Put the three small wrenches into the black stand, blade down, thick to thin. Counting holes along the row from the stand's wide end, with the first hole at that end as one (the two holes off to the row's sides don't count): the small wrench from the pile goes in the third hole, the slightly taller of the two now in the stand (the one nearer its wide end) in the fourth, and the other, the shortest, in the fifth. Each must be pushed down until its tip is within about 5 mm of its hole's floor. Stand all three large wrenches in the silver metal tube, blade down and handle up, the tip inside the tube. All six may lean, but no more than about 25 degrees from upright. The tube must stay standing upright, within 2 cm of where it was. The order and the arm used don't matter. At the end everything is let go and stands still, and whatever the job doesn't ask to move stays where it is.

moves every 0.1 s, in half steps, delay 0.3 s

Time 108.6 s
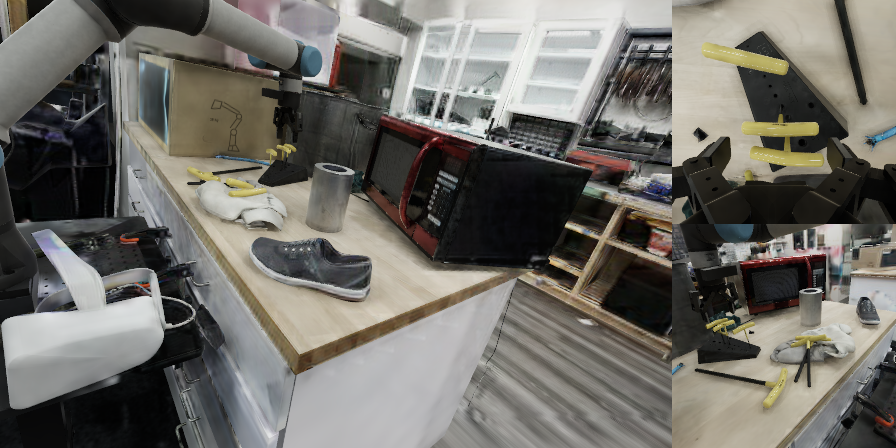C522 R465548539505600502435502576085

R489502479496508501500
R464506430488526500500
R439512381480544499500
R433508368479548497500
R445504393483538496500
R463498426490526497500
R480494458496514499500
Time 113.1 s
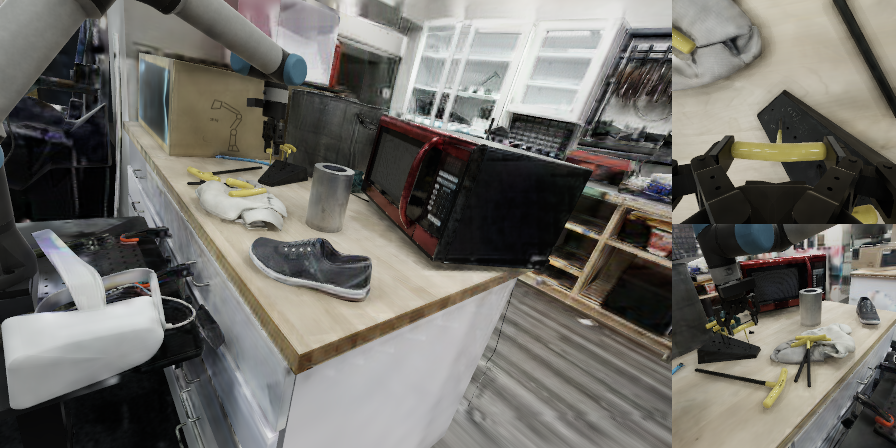C522 R456557520505599490453511587077

R497450505
R499452504502498500490
R501456506
R506460513506492501490
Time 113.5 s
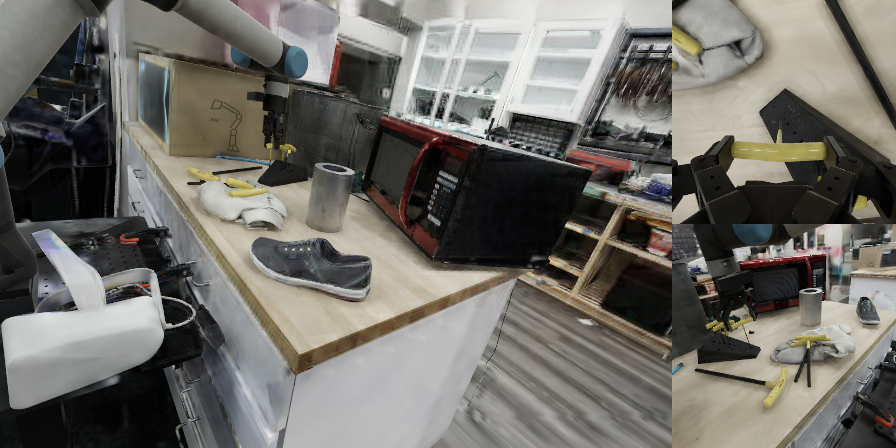C522 R456551521505599490452511587077

R513462520508486503490
R520462529513478506490
R527462537515474508490
R530466538515472508490
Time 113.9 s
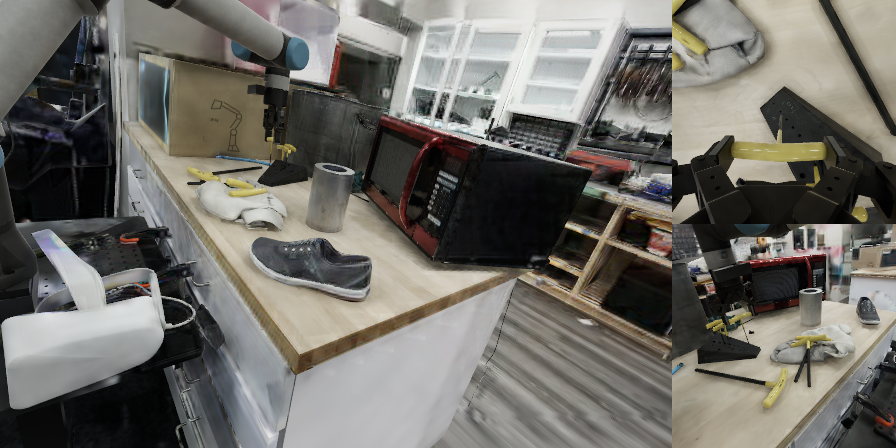C522 R456547522505600491451510586077

R532470540515472508490
R527476533511476509490
R524482527509480507490
R517490518507486505490
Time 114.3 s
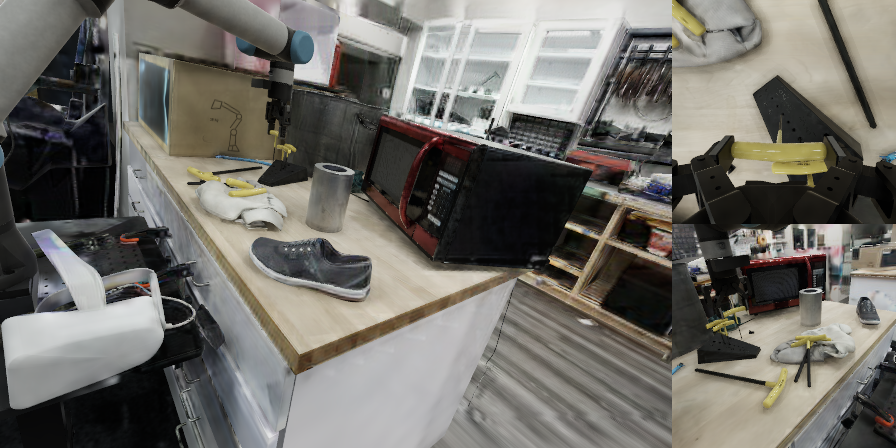C522 R459542527502600498441503581077

R513496508505492503490
R508502503
R506504501
R506504499
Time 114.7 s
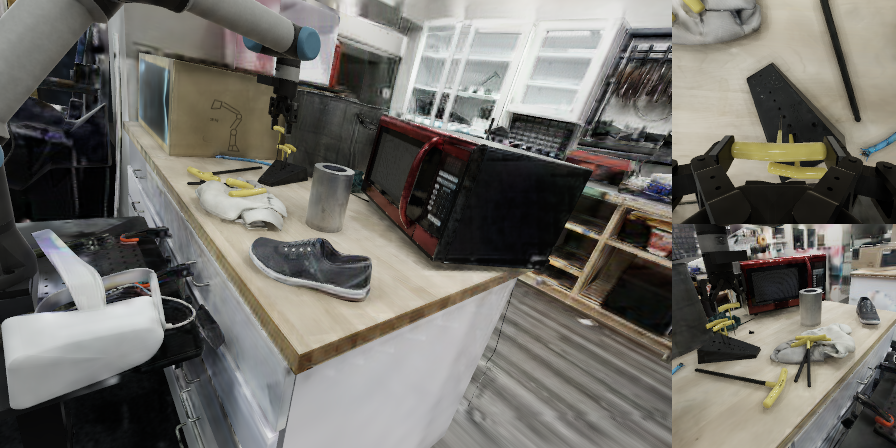C522 R461539530500600502435498576077

R506506499
R506504499
R504504499
hold
